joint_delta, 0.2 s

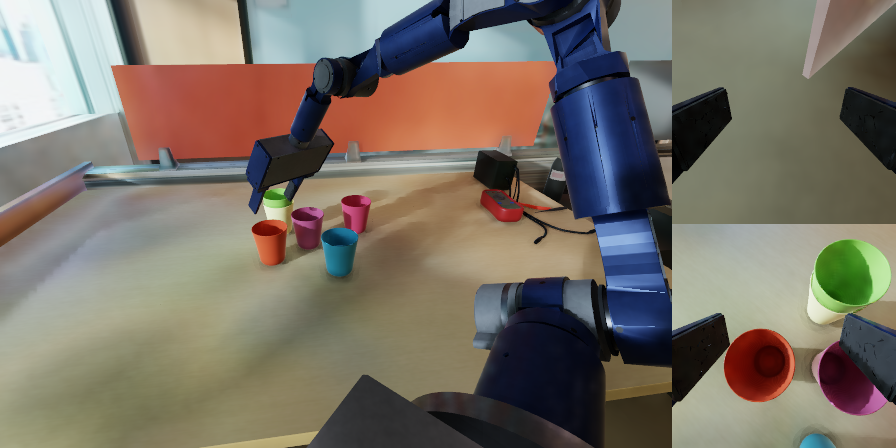R joints 61 68 84 79 -11 36 -8, 587 -469 137, 56 -4 -83, -11 -99 -2, 85. L joints -92 -102 79 -48 36 0 -20, 566 384 -516, 74 0 -67, 0 -100 -1, 86. Torso joints 225. Base. Head -53 28. Camera 89 -41 421, 53 -70 -47, -80 -60 0

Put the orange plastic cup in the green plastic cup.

R547560481588500465572501 B500500500 E501500
